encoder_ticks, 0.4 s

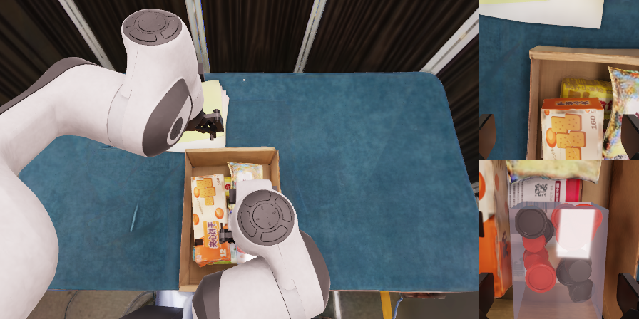R joints 14 -23 23 -159 13 137 -27, 303 -37 191, 0 0 -100, 14 -99 0, 85. L joints -10 -3 -5 -126 0 123 -69, 502 115 271, -1 0 -100, 16 -99 -1, 85. Camera 248 -4 876, 33 1 -94, 7 -100 1
2202,1783,2311,240,2194,3605,1737,85,1939,2016,1987,613,2044,3447,1265,85

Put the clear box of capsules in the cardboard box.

2211,1683,2276,309,2190,3433,1727,85,1939,2016,1987,613,2044,3447,1265,85
